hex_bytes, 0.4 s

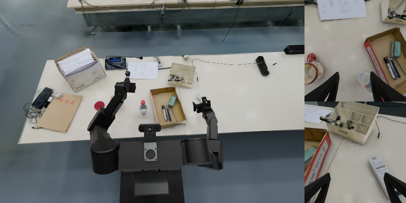R 372 1141 606, -20 45 87, 97 -5 24, 86. L -144 980 636, 26 82 52, 96 -17 -21, 49. Camera 1275, 0 88 47, 100 0 0

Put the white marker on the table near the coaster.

5D3C2A84B9555BC61A270A52ACF8B87A725F8BEB19
